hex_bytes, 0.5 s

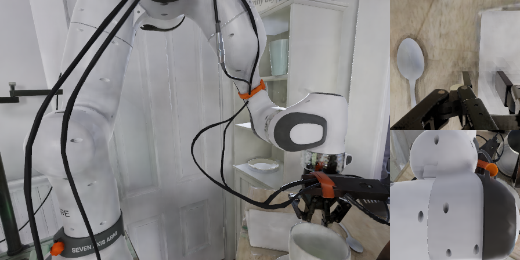R 297 371 438, 0 100 -3, -97 1 25, 32. Camera 390, -1 21 98, 100 4 0

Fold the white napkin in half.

8057FE80C7F57EE7F5FFF
